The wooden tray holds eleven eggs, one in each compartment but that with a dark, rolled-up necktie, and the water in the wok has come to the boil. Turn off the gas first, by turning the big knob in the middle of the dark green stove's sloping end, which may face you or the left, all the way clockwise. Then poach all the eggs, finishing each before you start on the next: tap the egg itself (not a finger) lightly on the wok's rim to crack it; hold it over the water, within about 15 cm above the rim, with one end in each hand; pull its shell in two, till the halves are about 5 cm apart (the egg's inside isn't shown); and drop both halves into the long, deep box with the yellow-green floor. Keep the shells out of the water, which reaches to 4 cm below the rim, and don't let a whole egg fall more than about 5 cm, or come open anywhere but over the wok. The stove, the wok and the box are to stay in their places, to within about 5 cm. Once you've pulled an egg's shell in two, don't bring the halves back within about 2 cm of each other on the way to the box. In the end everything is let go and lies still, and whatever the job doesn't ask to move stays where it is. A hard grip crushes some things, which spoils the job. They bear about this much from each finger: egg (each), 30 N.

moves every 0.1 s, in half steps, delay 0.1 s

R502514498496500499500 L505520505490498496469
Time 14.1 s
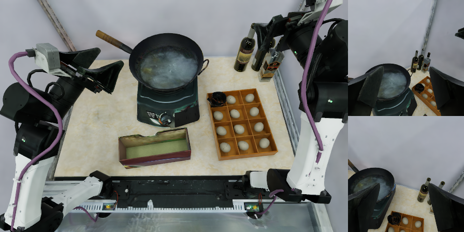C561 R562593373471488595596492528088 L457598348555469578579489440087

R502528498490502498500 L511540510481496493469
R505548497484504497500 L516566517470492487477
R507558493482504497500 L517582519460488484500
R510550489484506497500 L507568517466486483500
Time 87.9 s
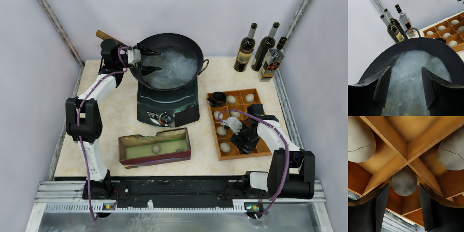C561 R575738336484598510558501581052 L482670409600498506506546412057

R502500500500500500484
R500496500500500500484
R498496502500500502487
R500500500500500500490
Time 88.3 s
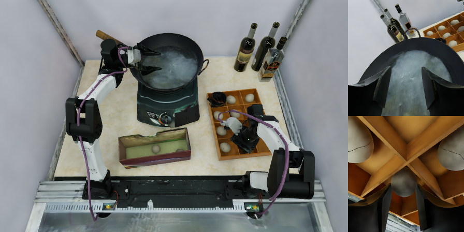C561 R575739336484598511558501581040 L482670409600498506506546412057

R500500500500500500492
R498500500500500500492
hold
R500486500
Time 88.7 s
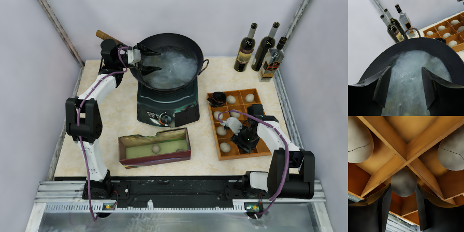C561 R575739336484598511558501581040 L482670409600498506506546412057

R500472500
R500444500
R499416504
R494384511504500503490
R486368510505500505490
R459372514505502509490
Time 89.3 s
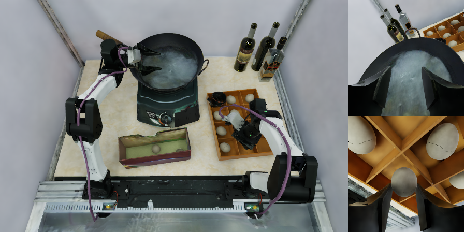C561 R576728338485598513558498581040 L482670409600498506506546412057

R430380519508502513490
R406390530511502520490
R397396538513506522490
R394400546514510527490
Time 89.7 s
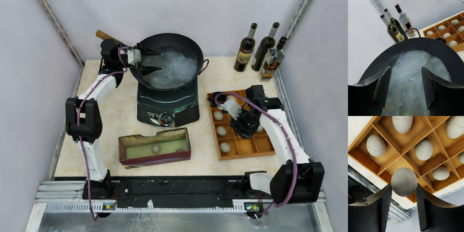C561 R567711344481596520556494582040 L482670409600498506506546412057

R388404553516512527490
R386408557518512527490
R385408561520512527490
R395418562522512528490
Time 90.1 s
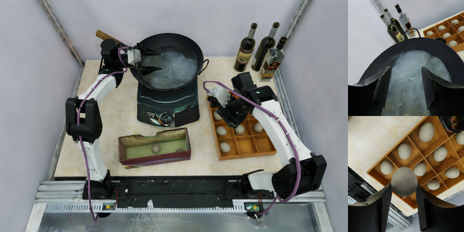C561 R551699352472592527558493581040 L482670409600498506506546412057

R405426564522512526490
R415432563525512524490
R437444551522510518490
R437442555523508518490
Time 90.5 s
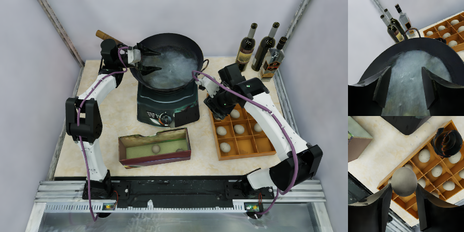C561 R538692359465588533561494579040 L482670409600498506506546412057

R432440558525508518490
R418432568527506520490
R432440558525506518490
R432440560527506520490
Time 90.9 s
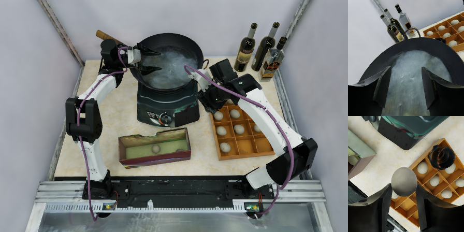C561 R529688364462584539562492578040 L482670409600498506506546412057

R429442562527508520490
R414434569531506523490
R426438561529506523490
R425440563529506523490
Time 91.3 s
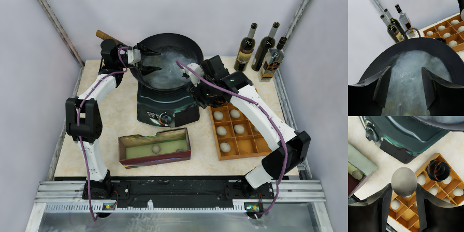C561 R520686370459580544564491577040 L482670409600498506506546412057

R429438562529506523490
R423436567530506525490
R426438561529506523490
R440450557525506520490
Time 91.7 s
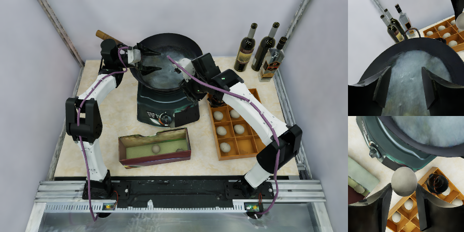C561 R511684376455575549565489575040 L482670409600498506506546412057

R453456553523504518490
R462462551522504518490
R466466545520504515490
R469466542518504515490
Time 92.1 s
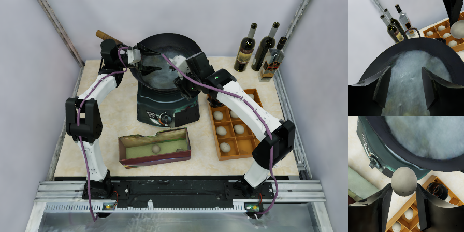C561 R506685381454571552566488574040 L482670409600498506506546412057

R472468538516502515490
R474470536516502513490
R474470534516502513490
R474470534516502513490
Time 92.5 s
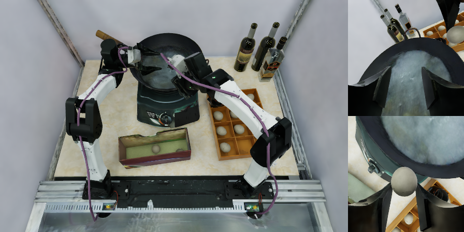C561 R504686383453570554567488574040 L482670409600498506506546412057

R477468531514502512490
R480468525514502512490
R482466522513502510490
R485464520514502512490
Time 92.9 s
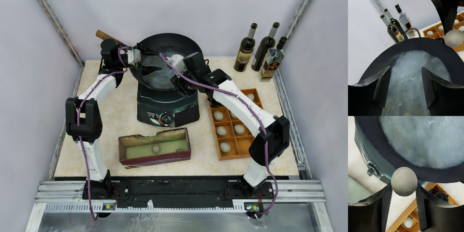C561 R503687385453569554567488573040 L482670409600498506506546412057

R485464520513502510490
R485464520513502510490
R487468516511502510490
R490470513509500507490
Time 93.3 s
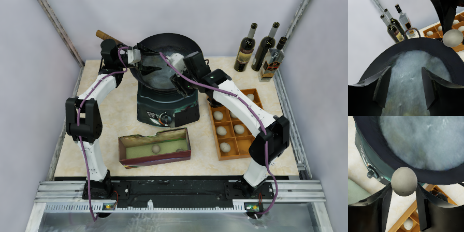C561 R502686386452567556567488573040 L482670409600498506506546412057

R493476509507500505490
R495480505506500503490
R498488502
hold
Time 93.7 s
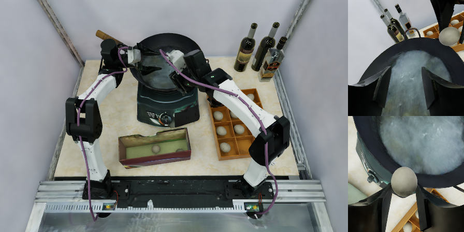C561 R501683388450564559568487572040 L482670409600498506506546412057

hold
R501502496
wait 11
R502506498
R502510498
R502516498
R502522498
R502526498
R502530500
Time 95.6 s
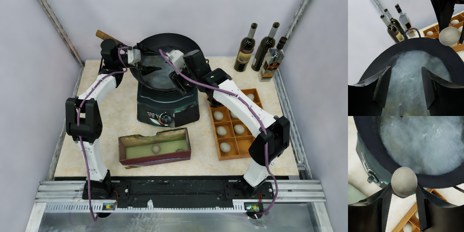C561 R501683388450564559568487572040 L482670409600498506506546412057

R500526502
R499518504
R499518504
R500518502
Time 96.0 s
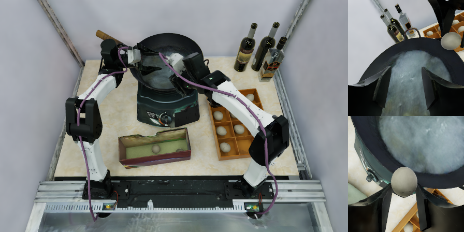C561 R501687387451565558568487572040 L482670409600498506506546412057

R500520502
R502526500
R502532498
R502534498
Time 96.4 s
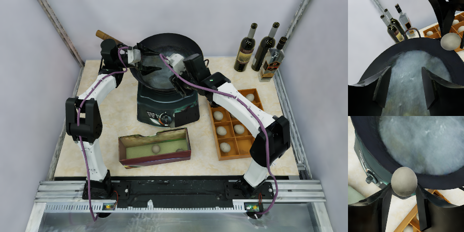C561 R501687387450563559568486572040 L482670409600498506506546412057

R503540496
R505546495
R500500500500500500490
hold
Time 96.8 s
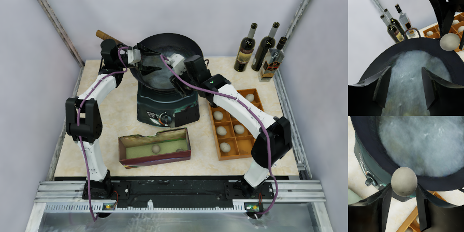C561 R501686388449560561568486572040 L482670409600498506506546412057

hold
hold
R496484510509488493490
R493464519518476489490
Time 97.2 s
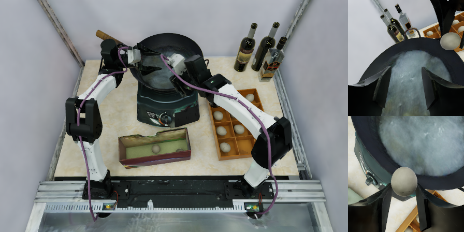C561 R501686388449561561568486572040 L482670409600498506506546412058

R489454533525464482490
R489456543528458478490
R486476548528452474490
R491496555527452472490
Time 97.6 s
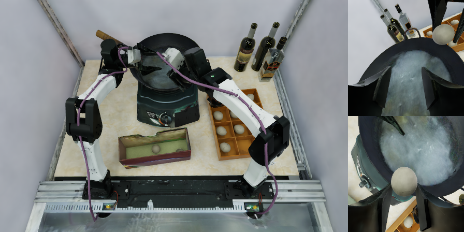C561 R498677392444556561557473577040 L482670409600498506506546412058

R492510562527452470490
R488512563527450472490
R486510561526452474490
R486506552524454477490
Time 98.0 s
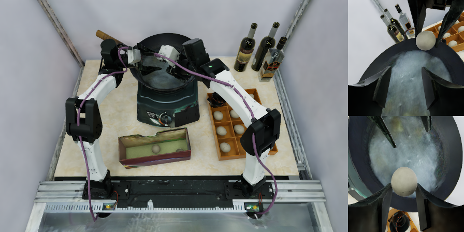C561 R496676402440556557537457582040 L482670409600498506506546412058

R489506543521460481490
R494506525514470486490
R495510519512474490490
R497510518509478491490
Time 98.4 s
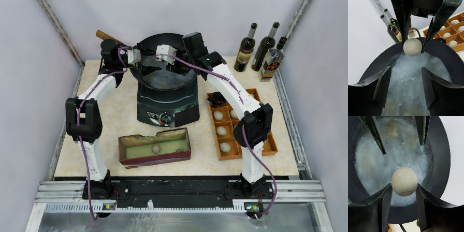C561 R495676409436556552520446582040 L482670409600498506506546412058

R497508522507480491490
R498510524507482491490
R499512522505482493490
R499514520505482493490
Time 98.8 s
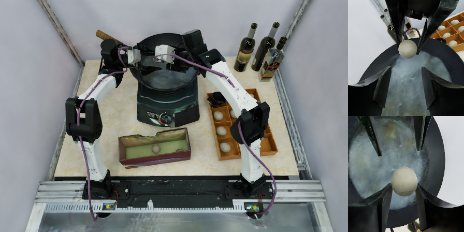C561 R493675412434555551512441580040 L482670409600498506506546412058

R499514518503482492490
R502514512503486494490
R503516507501490496490
R504518501498492498490
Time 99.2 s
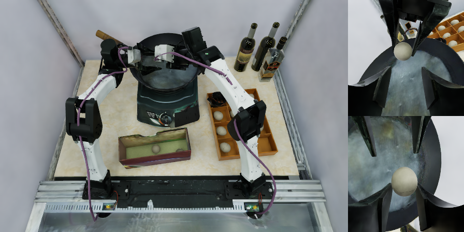C561 R493675414433556549506438578040 L482670409600498506506546412058

R504516501496494499490
R504516501496494499490
R504516501496494499490
R504516501
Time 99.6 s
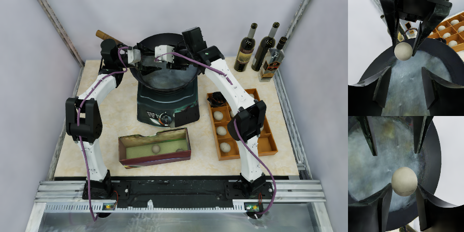C561 R493675414433556548505438578040 L482670409600498506506546412058

R502516500
R500514500
R498516498
R498516500
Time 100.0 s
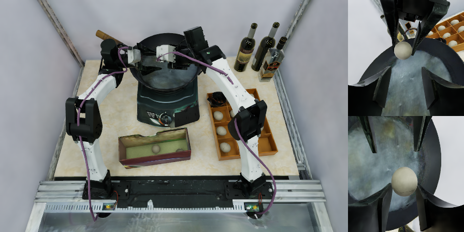C561 R494675414431556547503438578040 L482670409600498506506546412058

R500512500
R500506500
hold
hold
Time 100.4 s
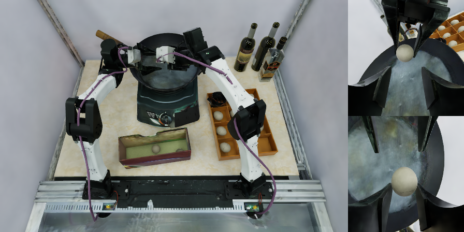C561 R493677414432557546503439579040 L482670409600498506506546412058

R500496500
R500494500
R500492500
R500494500
R500494500
R500494500
R500494500
R500494500
R500494500
R500494500
R502494500 L510500500
R502494502 L520500501
R502494500 L532498503
R500494500 L540498504
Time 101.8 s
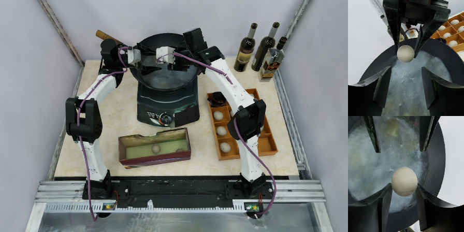C561 R493678414432557546503439580040 L482670409600498506506546412058

R500494500 L544498505
R502494500 L533506507
R502494500 L526514512
R500494500 L522518514
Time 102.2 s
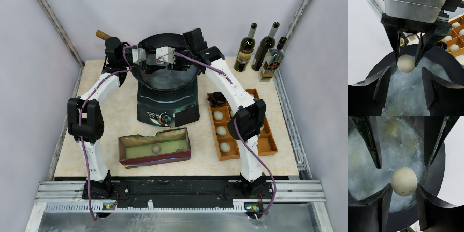C561 R493678414432557546503439579040 L487667409600498505506548413058

R500494500 L526520514494498501500
R500496500 L531522511494498501500
R500494500 L531524511494498501500
R500496500 L527524510494498501500
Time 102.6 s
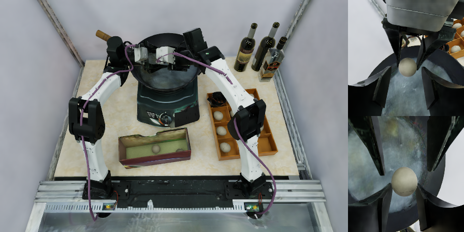C561 R494678414432557546503439579040 L490666409600498506506548413058

R500496500 L520524513
R500496500 L514522512
R500496500 L510522512
R500496500 L511522510
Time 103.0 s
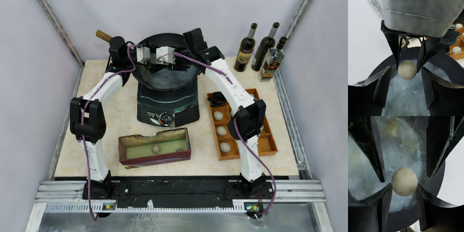C561 R494678414432557546503439579040 L491667409600498507507548413058

R500496500 L511522510
R500496500 L511522510
R500496500 L509520507
R500496500 L507516505
R500496500 L504506501
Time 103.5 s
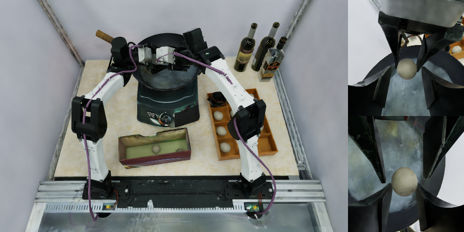C561 R494678414432557546503439579040 L492669410600498507507546412058

R500496500
R500496500 L500494498
R500496500 L498494498
L498494498
R500496500 L498494498
L498496498
L498496498
L498496498
L500496498
L500496498
L500496498
L498496498
L500496498
L500496498
L500496498
L498496500
L498496500502502500492
L500496498502502500492
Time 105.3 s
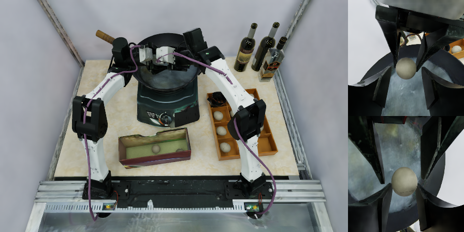C561 R494677414432557546503439579040 L493670411600499507507546411057

L500496500502500500484
L500498500500500500484
L498500500500500500484
L498498500500500500490
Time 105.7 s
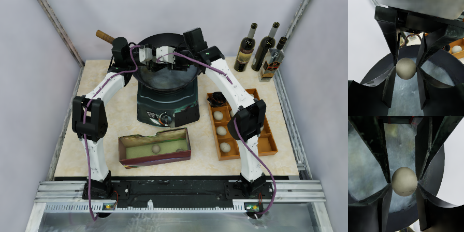C561 R493677414432557546503439579040 L493670411600499507507546412039

L500500500500500500491
L500500500500500500492
L500500500500500500492
R504500501 L494496499
R508502501 L490492496
R514502504 L485486496
R519502505 L479480495
R525502508 L475474490
R533502509 L470468487
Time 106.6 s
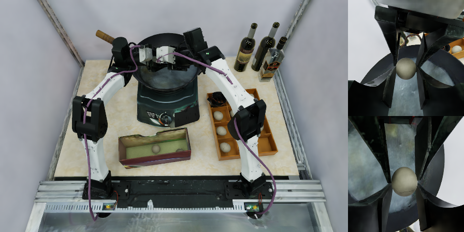C561 R493677414431557546503439579040 L493669411600499507507546412039

R539504512 L464464486
R546508515 L458462485
R544514493493512495490 L445466463497496504490
R541522470485522490490 L433472439493492505490
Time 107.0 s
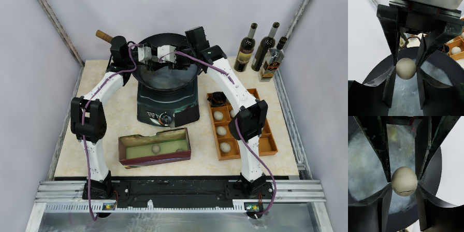C561 R493674413428554543501438579040 L492667409600499507507547412039

R543528468484526487490 L431480436491490507490
R539532460480534485490 L426484430491484507490
R514538437476530486490 L443500428489484508490
R497552417468530485490 L456528418480484509490
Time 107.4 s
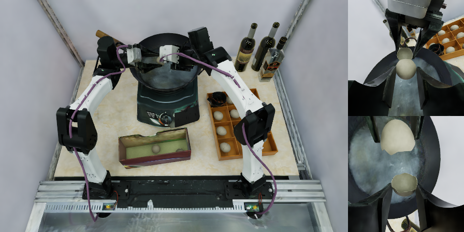C561 R498671408434556551509439579040 L482660398599501513511546412039

R489554427472522487490 L467532442481486507490
R492554424470524487490 L466530444482484509490
R502556425468528485490 L458530443482482509490
R501556415466532483490 L450538429478478511490
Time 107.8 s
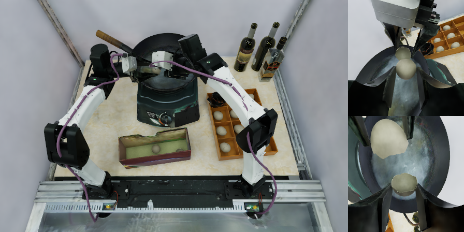C561 R494671398438560550512444582040 L479660388599504516513542410039

R501554429470526485490 L458530445482482509490
R500556423470526485490 L460530443484482510490
R506558422470530483490 L460540443482482509490
R506562412469532481490 L452558432476478510490
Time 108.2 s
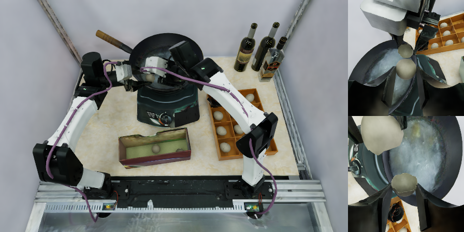C561 R491672386445567551520452585040 L473660377597509524519539410039

R505558428473526481490 L462548447480482509490
R504560426472526483490 L462544447482482509490
R509564429473530481490 L462552445480482509490
R509566418471532481490 L456572434476480510490
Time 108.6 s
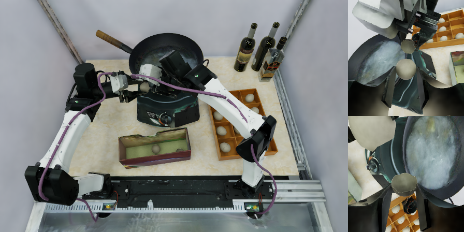C561 R488674376450572549525458587040 L469661368594513530524536410039

R509560431477526482490 L463562450478484509490
R509564429477524482490 L465560450481484507490
R513566431477528480490 L465570450481484507490
R510572423475530478490 L459588439476482508490
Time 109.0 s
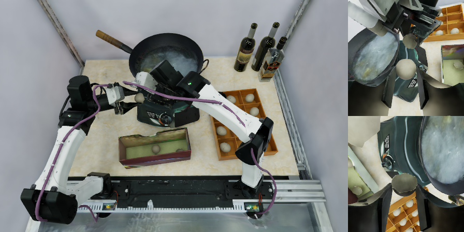C561 R486678366456576547532465588040 L464666358592518536529533410039

R510564437479524480490 L467570452481486507490
R510572437479524478490 L469568455483488507490
R513580441479526478490 L471578455481488507490
R513590433477528476490 L466598446476484508490
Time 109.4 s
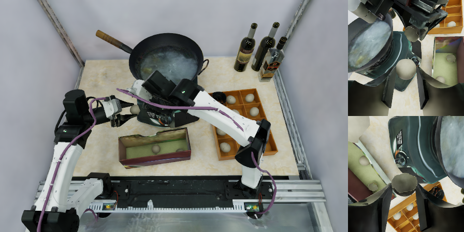C561 R483680357460580545539470587040 L460672350588522541534530411039

R513582443481520477490 L472580457479488507490
R511580443481520477490 L474576457481488505490
R513584445482522475490 L472582457481488505490
R511588441482524475490 L469596451477488506490
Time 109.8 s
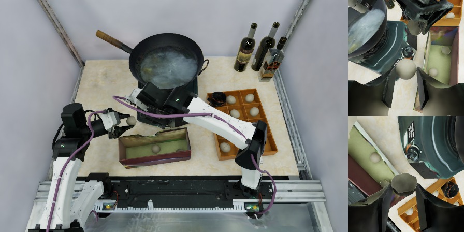C561 R482686348465584542545476586040 L456679342585526546539528412039

R512586447484520473490 L476584458479490505490
R515588454484518473490 L480568462483492505490
R518586464486518472490 L485566467481494503490
R517586468486518472490 L485566469482494501490
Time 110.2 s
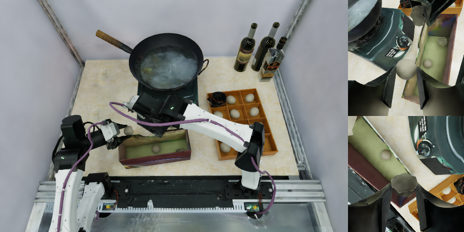C561 R480689341467586539550481585040 L452687335581530550543527414039

R517584468489514470490 L486560472484496501490
R519580473491512470490 L490554474484498499490
R522576477491512470490 L496546477486500498490
R524572479493510470490 L499542478486500496490
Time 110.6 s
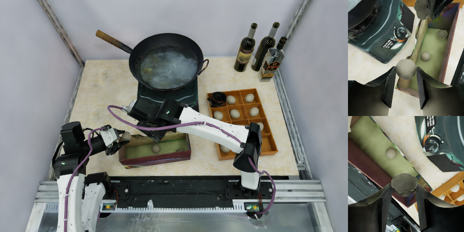C561 R479692337469588537553483583040 L449692332578534553546525415039

R523572481493510470490 L501538478486502496490
R523570481493508470490 L501536480487502494490
R523572481493508470490 L499536482487502494490
R527570486495508471490 L503532484489502494490
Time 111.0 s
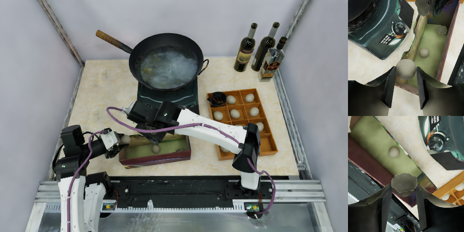C561 R478694335471589536555485582040 L448695330576536553547525416039

R526566488495506471490 L506524485489504492490
R528564490496504471490 L510520487491506491490
R528560492496504473490 L510518489491506491490
R527560494496504473490 L509518491491506491490
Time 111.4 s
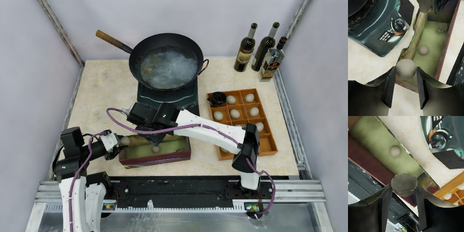C561 R478695334472589535556486581040 L447696329576537554548525416039

R525558494496504473490 L511516492491506491490
R523550496498502475490 L509514493491504493490
R519536497499502482490 L507508497493504493490
R514516498500500490490 L504504499495502495490
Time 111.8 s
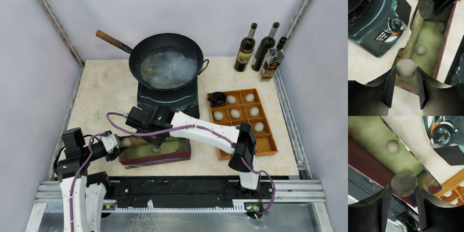C561 R480701333481592534556482581040 L448698329577537552547522414039

R506498501
R500492502
R498492502
R498492502
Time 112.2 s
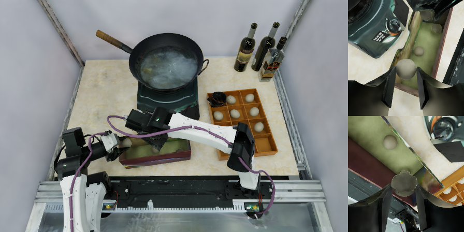C561 R482703333484593534555479581040 L449699328579536550547519414039

R498492502
R498492502
R498492502
R498492502
R498492502
R498492502
R498492502
R498492502
R498494502
R498494502
R496494499
R496494499
R496494499
R498494502500500502514 L498500500502500502520
R498496500500500502514 L498500500502500502520
R498496500500500502512 L498500500502500502518
